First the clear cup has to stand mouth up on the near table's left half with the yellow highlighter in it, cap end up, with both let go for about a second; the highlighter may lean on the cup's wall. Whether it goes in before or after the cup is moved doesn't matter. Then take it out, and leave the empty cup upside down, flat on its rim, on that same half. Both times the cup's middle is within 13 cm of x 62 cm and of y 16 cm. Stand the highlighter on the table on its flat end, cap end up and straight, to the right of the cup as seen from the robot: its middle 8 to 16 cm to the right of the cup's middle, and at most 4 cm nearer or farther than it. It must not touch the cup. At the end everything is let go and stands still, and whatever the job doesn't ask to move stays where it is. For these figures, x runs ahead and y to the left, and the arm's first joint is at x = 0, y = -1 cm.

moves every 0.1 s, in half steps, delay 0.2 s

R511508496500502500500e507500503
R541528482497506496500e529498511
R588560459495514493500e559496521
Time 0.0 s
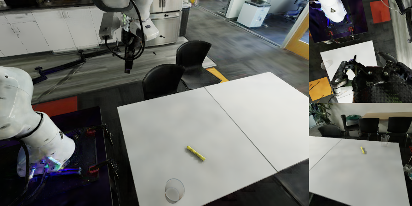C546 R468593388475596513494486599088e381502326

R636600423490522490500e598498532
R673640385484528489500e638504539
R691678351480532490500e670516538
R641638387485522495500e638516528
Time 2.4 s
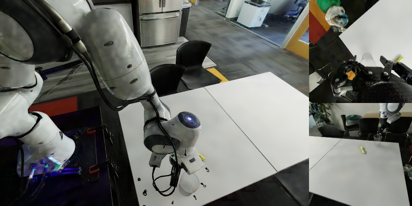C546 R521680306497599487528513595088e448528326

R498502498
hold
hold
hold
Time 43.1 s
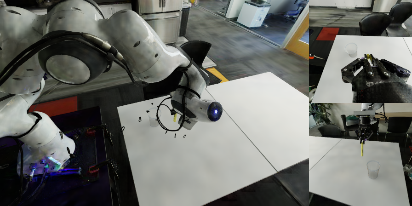C546 R531665389477571566594500533018e457539329

R523570492
R515564495
R513556495
R513538495501496496490
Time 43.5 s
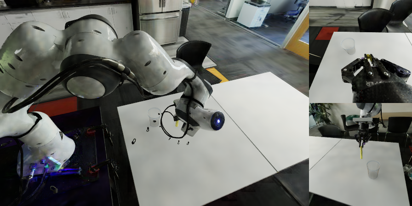C546 R534675388476571566595502533018e462548328

R513532495501496494490
R513526495501496494490
R511526494500496492490
R511526494500496492490
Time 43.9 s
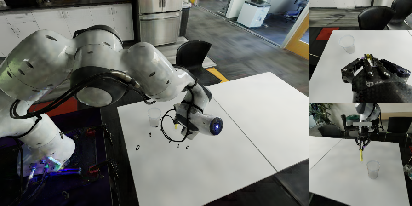C546 R534681388475570567595503532018e464553328

R511526494498496492490
R513520493498496492490
R513520493498496492490
R513520493498496492490
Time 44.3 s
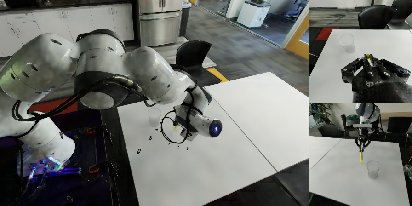C546 R534684388474570567594503533018e465555328

R511518494498498492490
R511516494498498492490
R511512494498498492490
R511510496498496492490
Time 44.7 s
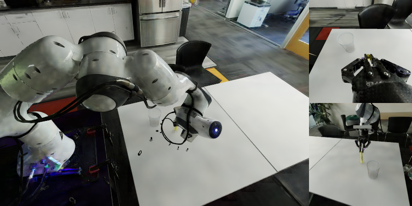C546 R534686388474570567594503533018e466557328

R511508496498496492490
R511506496498496492490
R509506496498498492490
R506504499
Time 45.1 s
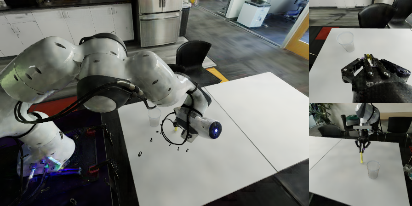C546 R535687387474570567594503533018e466558328

hold
hold
hold
hold
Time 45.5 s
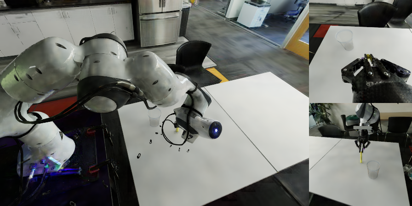C546 R536688387476571566594500534018e466558328

hold
hold
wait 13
R500498500500500500536
R500498498500500500536
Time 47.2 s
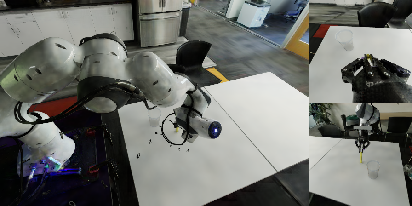C546 R536688387476571566594500534018e466558328

R500498498500500500536
R500498498500500500526
R498498500500500500517
R498498500500500500507
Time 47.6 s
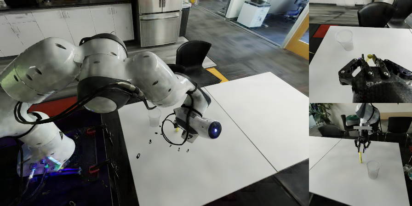C546 R536688387476571566594500534042e466558328

hold
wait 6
R502500491
R507500482
R513500463
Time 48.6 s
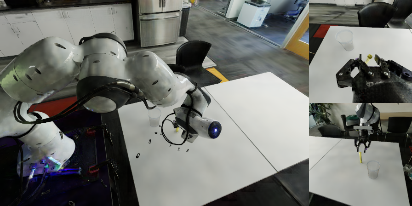C546 R536687387476571566594500534054e466558328

R520498445
R524498432
R526496426
R529496427503496504505
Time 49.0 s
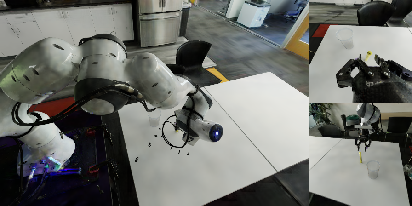C546 R537687383477571566595500533054e466557326

R531496429503494504505
R531500431503494504505
R532506433502494502500
R524516436507494503505
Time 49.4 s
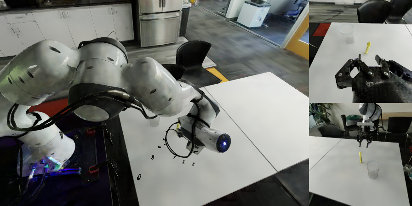C546 R541685370478572566595500532059e466558321

R517522440509494504500
R488534478514494508507
R464542513518496509500
R454544537520496508500
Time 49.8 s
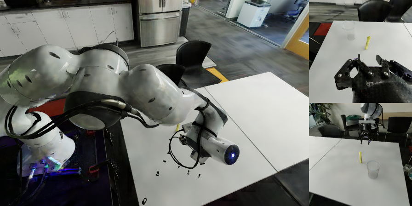C546 R543685360478571567595500532065e466560317

R446542555522496508500
R439538563524498508500
R444532556522500506500
R441532554523500506509
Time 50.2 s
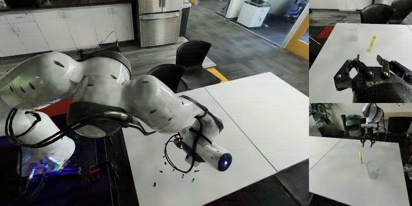C546 R536691364473565571594501534068e467564315

R441534554523502506509
R448532549522504506506
R447536551522504506500
R445538553522504506500
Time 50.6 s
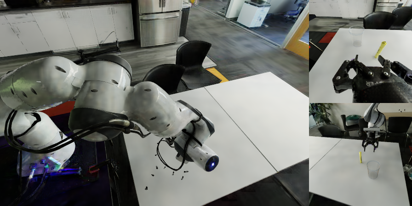C546 R525695372470556577593501536078e467566314

R451538550519504504500
R451538550519504504512
R454536548519504504512
R460534544517504503509
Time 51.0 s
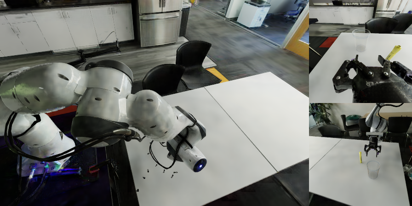C546 R516699379468548582593502536078e468569313

R472528534515504501500
R479526529513506502500
R486522523511506502500
R490520520511506502500
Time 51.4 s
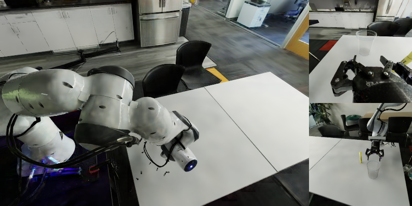C546 R509702384467542584593501536089e468573312

R492520520508504500500
R493518518508504500500
R497518517506504501500
R497516515506504501500
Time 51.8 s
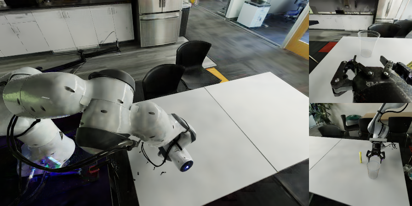C546 R505704387466538586593501536089e468575311

R497518515506506501500
R497516515506506501500
R500516510506506501500
R503514507504504501500
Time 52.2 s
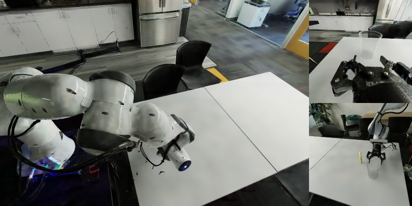C546 R503705389466537587593501536089e468576311

R507514505504504499500
R509512504
R509512504
R509512504
R509512504
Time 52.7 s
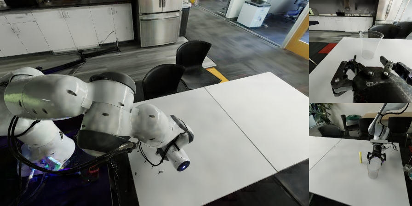C546 R502705389466536587593501536089e468577311

R509510504
R511508504
R509504502
R506500501
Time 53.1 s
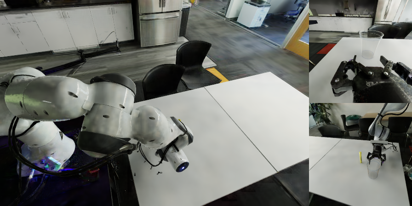C546 R502706390468535588594500535089e468578311

hold
hold
hold
R496498501
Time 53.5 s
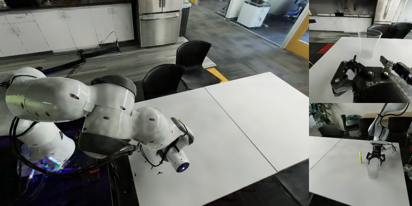C546 R504707390468535588594499534089e468579311

R496498501
R496498501
R496498501
R496498501
R496498499
R496498499
R496498499
R496498499
R496498499
R496498499
R495500505
R492500512
R488502525
R487504537
R488506545
R489510549
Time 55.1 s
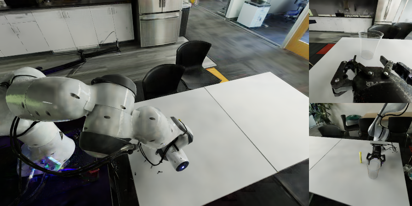C546 R502706392467534588594500535089e469579312

R491512547
R492512542
R496512529
R498510523
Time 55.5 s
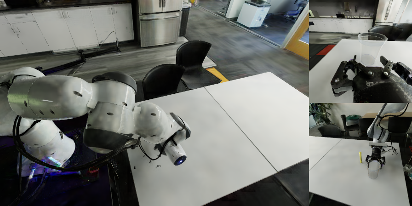C546 R500706399466533588593500536089e469580315

R500510520
R499510518
R501510516
R499510516
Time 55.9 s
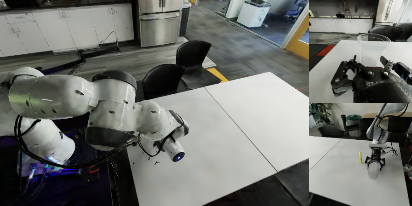C546 R498706403466533588593501536089e469580316

R499510518
R499510518
R501510516
R502512512
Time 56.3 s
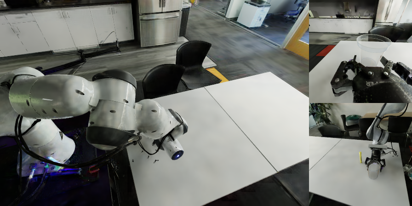C546 R497706405466533588593501536089e469580317

R503512507
R505512505
R507510503
R507510503
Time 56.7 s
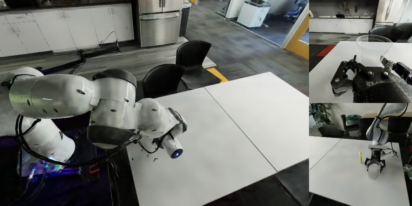C546 R497706407466533588593501536089e469580318

R505508503
R502504502
hold
hold
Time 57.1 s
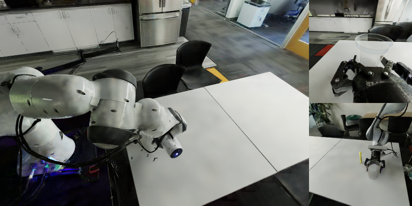C546 R497707407467535588594500535089e469580318

hold
hold
R502498500500500502460
R502498500500500502460
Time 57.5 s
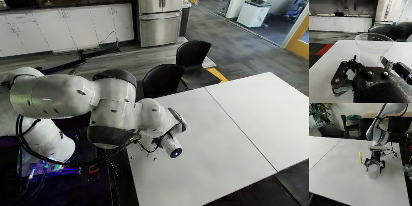C546 R497708407468535588594500535089e469580318

R502498500500500502460
R500498500500500502460
R500498500500500502460
R500498500500500502460
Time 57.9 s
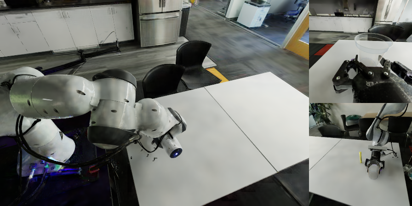C546 R497708407468535588594500534078e469580318

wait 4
R500494500494500499490
R500488500489500496490
R498480502474500491490
R496472501459500486490
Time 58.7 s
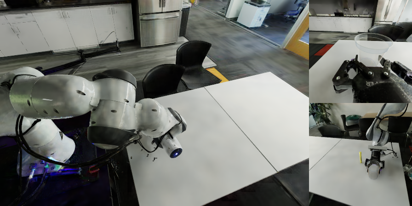C546 R498708407468535588594500534078e469579318

R492470500448498484490
R487470498441496481490
R485474495439496479490
R484478491439496479490
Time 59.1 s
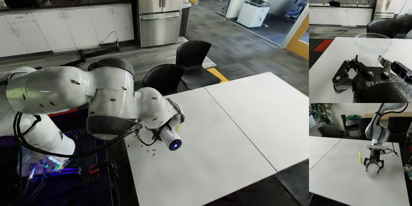C546 R499706409472549582595500533078e469571322

R483484487439498479490
R486488480441498479490
R490490478441498479490
R494490479441498479490
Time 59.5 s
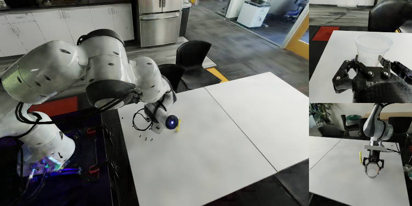C546 R498705411477572565594500533078e466558335

R496490478441498479490
R499488482441496477490
R501488484442496477490
R503488485442496477490
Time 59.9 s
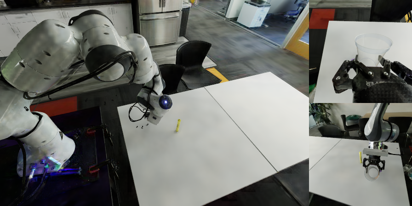C546 R497706410484589543594502533078e459551352

R506488487444498474490
R508490488444498474490
R510492490446498474490
R509496492446496476490
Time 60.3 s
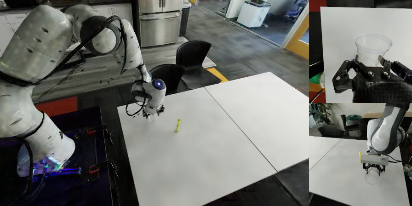C546 R496707409492598516594503533078e446548373

R509508492447496478490
R515518493449496479490
R522518498462496485490
R527520501475496488490
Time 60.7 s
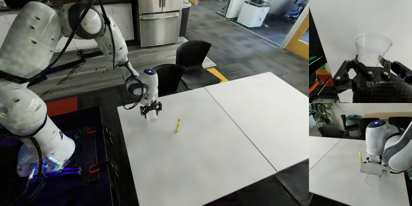C546 R494707408502599489594501533078e429550390

R529518501486496492490
R528510499491498496490
R522504500496498499490
R519506502
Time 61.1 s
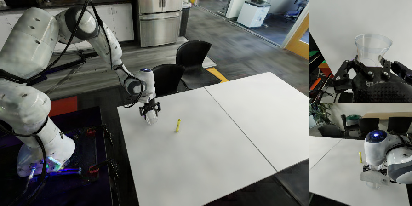C546 R495710408508597477594500533078e420557398

R513506504496496499514
R513506504496496501510
R513506504496496501510
R513504506496496501505
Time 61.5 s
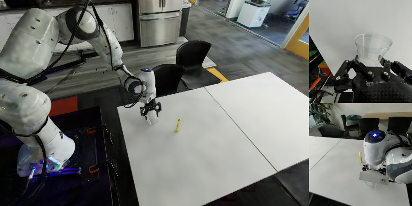C546 R495710408508597477595500533081e420558399

R514500508
R512496508
R509496506
R505496503
